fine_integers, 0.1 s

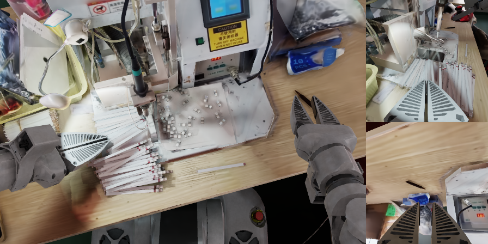R 592 -269 60, 84 -1 -55, 1 100 0, 30. L 514 164 17, 43 -64 -64, -83 -56 0, 2. Camera 285 -12 798, 33 0 -94, 1 -100 0
59217,-26877,5966,120,21530,-11,2982,51422,16444,1711,22379,-11906,10445,234

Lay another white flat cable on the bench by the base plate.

59206,-26856,5951,106,21523,-5,3138,51451,16459,2231,22375,-11908,10445,1194
